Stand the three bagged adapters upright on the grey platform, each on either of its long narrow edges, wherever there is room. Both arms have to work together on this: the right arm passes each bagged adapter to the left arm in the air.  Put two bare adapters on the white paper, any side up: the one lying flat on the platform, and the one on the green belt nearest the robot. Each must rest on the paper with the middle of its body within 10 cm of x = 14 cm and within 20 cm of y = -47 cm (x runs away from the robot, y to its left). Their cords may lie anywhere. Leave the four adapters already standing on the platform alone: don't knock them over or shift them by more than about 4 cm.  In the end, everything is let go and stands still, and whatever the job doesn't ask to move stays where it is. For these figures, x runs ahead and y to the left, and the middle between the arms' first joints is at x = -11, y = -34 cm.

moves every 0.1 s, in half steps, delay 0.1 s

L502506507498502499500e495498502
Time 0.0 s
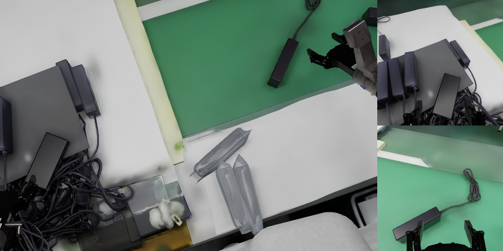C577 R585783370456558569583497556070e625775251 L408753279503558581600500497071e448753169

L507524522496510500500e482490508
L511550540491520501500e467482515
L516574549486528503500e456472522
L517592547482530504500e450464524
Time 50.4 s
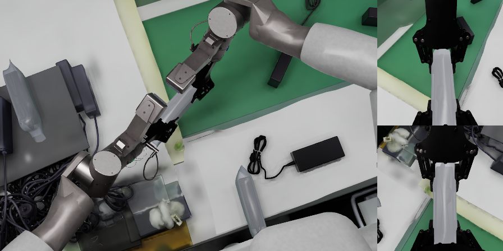C577 R499776332468587462423500564033e586693317 L490775320551562560576500435032e417704215

R500500500500500500520
R500502500500502500505
hold
hold
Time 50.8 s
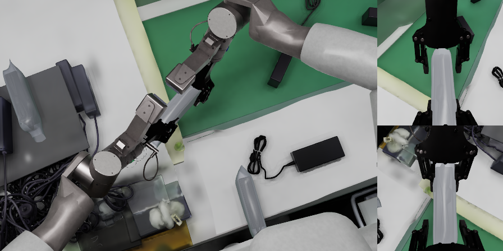C577 R499776331468587462424500564053e586692317 L490775320551562560576500435032e417704215

hold
R507474509
R513450518
R515434523
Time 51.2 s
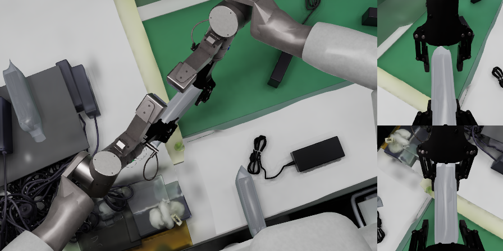C577 R501772333468587462424501565053e587691317 L490775320551562560576500435032e417704215

R513432522
R508458514
R500484506
hold
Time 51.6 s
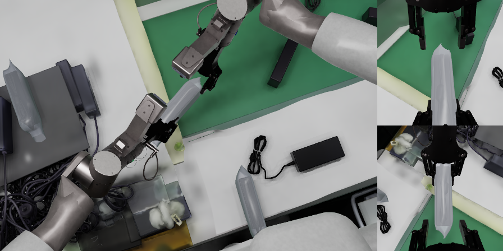C577 R503763336468587462424500565053e589687316 L490775320551562560576500435032e417704215

hold
L490498505502496501490e499500497
L463496520503482499490e500502489
L421496534503464497490e498504478
L379498542506448496490e499504470
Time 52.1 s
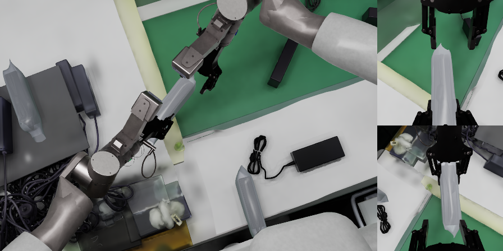C577 R503763336468587462424500565053e589687316 L479774326540559570587501450032e417705212

L343500537506436496490e499504463
L318506519501428496490e499506457
L305512497499426497490e500508455
L305518474496426499490e501508458
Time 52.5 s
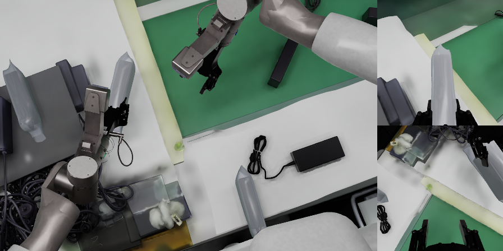C577 R503763335468587462424500565053e589687316 L443775329502558581600499498032e417706205

L319524454494430500490e502506460
L348522443494440500490e502506467
L388520445494454500490e503504474
L431512461496472500490e502504484
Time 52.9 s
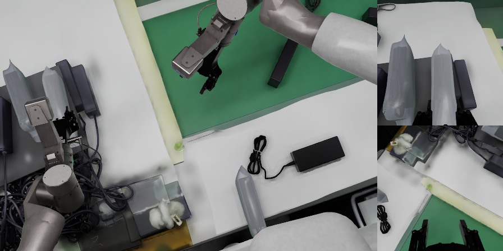C577 R503763335468587462424500565053e589687316 L417778320473561574594500535032e418707199

L472506483498490499490e501502492
L493502495
hold
hold
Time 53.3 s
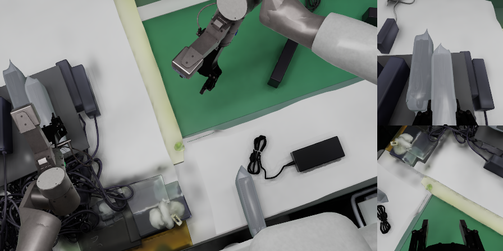C577 R503763335468587462424500565053e589687316 L413779318470562573592500538032e418707198

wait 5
R505508493501496498500e500502500
R516532474501488496500e503506503
R532562448503476493500e509514505
R552588423504464489500e514520507
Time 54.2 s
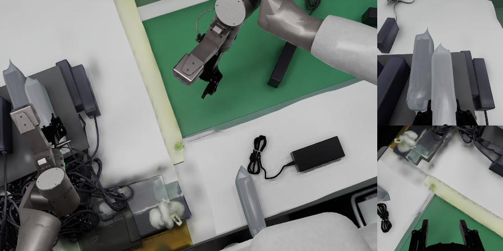C577 R506769330474588461418501558053e590689317 L413779317470562573592500539032e418707198

R566600399502454488500e518524509
R576602377499446491500e521526508
R583594363498442495500e524528509
R588580356494442500500e527528508
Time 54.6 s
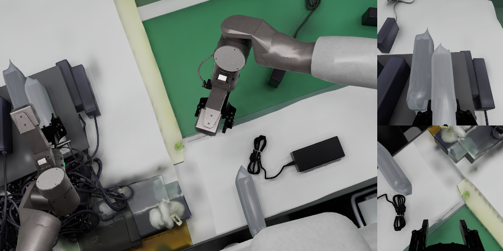C577 R520789308495590458403506524053e593693318 L413779317470562573592500539032e418707198

R586562355490442503500e526528505
R584546367490446505500e524526505
R572530382489454507500e520522503
R558518408489466507500e516516502
